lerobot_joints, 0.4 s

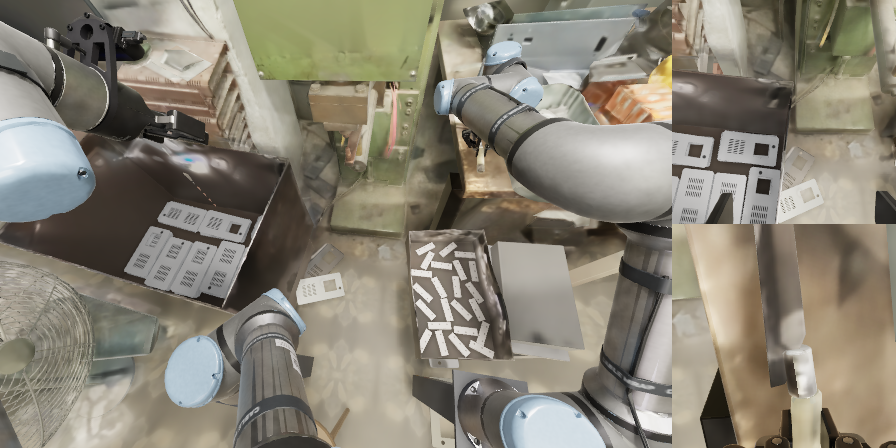R joints -79 -136 -67 -76 81 16, 744 -326 40, -12 -18 -98, -6 -98 19, 21. L joints -45 -52 -111 -85 70 41, 373 352 430, 49 0 -87, 0 -100 0, 88. Camera 64 -9 760, 44 15 -88, 15 -98 -9
{"right_j1.pos": -78.6, "right_j2.pos": -136.0, "right_j3.pos": -67.4, "right_j4.pos": -75.5, "right_j5.pos": 81.0, "right_j6.pos": 16.2, "right_grip.pos": 24, "left_j1.pos": -44.7, "left_j2.pos": -52.0, "left_j3.pos": -111.1, "left_j4.pos": -85.3, "left_j5.pos": 69.6, "left_j6.pos": 40.7, "left_grip.pos": 100}

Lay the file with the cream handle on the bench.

{"right_j1.pos": -78.7, "right_j2.pos": -137.6, "right_j3.pos": -67.1, "right_j4.pos": -73.9, "right_j5.pos": 81.0, "right_j6.pos": 16.1, "right_grip.pos": 41, "left_j1.pos": -44.7, "left_j2.pos": -52.0, "left_j3.pos": -111.1, "left_j4.pos": -85.3, "left_j5.pos": 69.6, "left_j6.pos": 40.7, "left_grip.pos": 100}
